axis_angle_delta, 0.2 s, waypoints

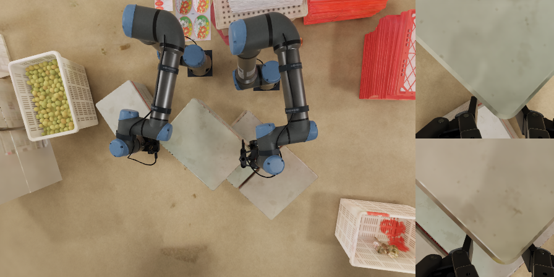R -427 -190 480, -6 22 -97, 97 26 0, 53. L -470 289 481, 7 -23 -97, -97 -25 -1, 42. Camera -242 -56 1617, -15 8 -99, 21 -97 -11

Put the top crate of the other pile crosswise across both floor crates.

right position: -0.1 -1.2 0.2; rotation: 0.77 0.44 -0.46 0.5; gripper: 4.4
left position: -0.1 -2.0 0.1; rotation: -0.95 0.23 0.22 0.7; gripper: 0.4
